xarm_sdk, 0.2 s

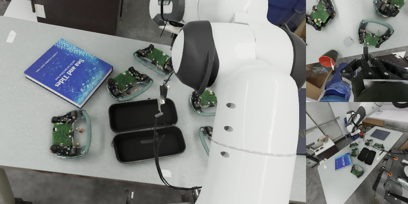R 785 -138 138, 21 -10 -97, 42 91 0, 18. Camera 10 199 888, 52 -23 -82, -13 -97 18
arm.set_servo_cartesian([785.2, -138.4, 138.1, -179.9, 13.7, 155.5])
arm.set_gripper_position(189)

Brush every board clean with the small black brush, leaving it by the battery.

arm.set_servo_cartesian([760.0, -160.5, 134.6, -180.9, 13.1, 160.7])
arm.set_gripper_position(0)
